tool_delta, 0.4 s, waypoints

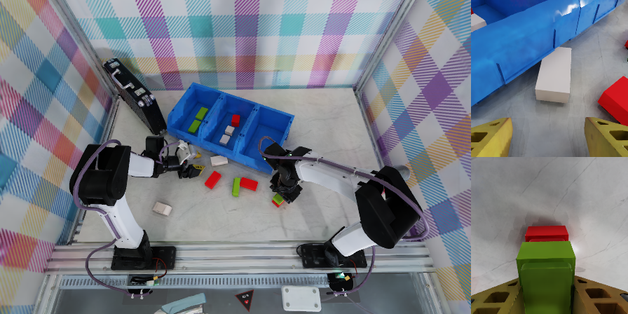R 153 808 310, 1 100 0, 70 -1 -71, 31. L -148 818 450, 85 44 30, 34 -1 -94, 54. Camera 852, -1 87 50, 100 1 0

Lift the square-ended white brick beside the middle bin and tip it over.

R501501505500500500469 L500500500500500500499
